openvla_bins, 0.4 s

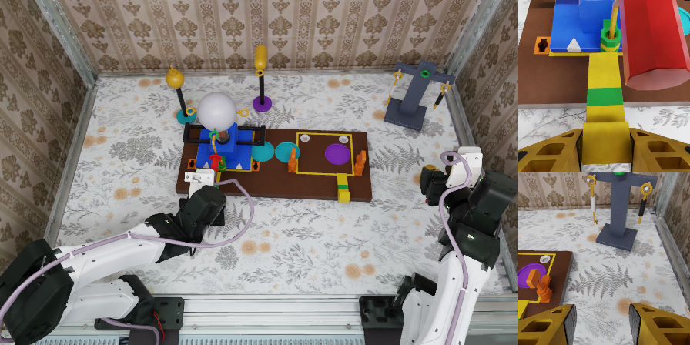R 389 -5 846, 2 -58 82, 100 0 -2, 35. L -119 62 973, 12 -34 93, 99 2 -12, 26. Camera 959, -3 -50 -87

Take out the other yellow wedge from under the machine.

128 128 128 128 128 128 99 165 126 127 128 128 131 0
